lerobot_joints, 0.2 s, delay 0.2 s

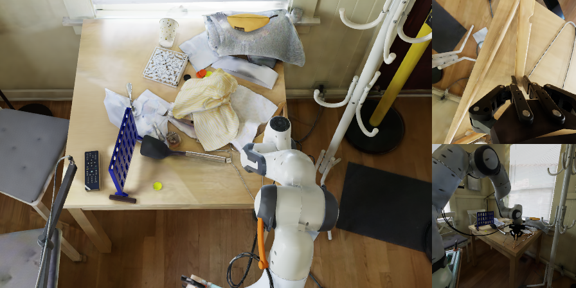R joints 8 33 10 -115 -10 147 -25, 573 181 30, -1 0 -100, -77 64 1, 19. Camera -254 72 1835, 42 17 -89, 38 -93 0
{"j1.pos": 7.5, "j2.pos": 32.9, "j3.pos": 9.7, "j4.pos": -114.7, "j5.pos": -10.0, "j6.pos": 146.5, "j7.pos": -25.5, "grip.pos": 22}

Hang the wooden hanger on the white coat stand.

{"j1.pos": 1.0, "j2.pos": 24.5, "j3.pos": 10.3, "j4.pos": -127.4, "j5.pos": -6.4, "j6.pos": 153.0, "j7.pos": -30.2, "grip.pos": 0}
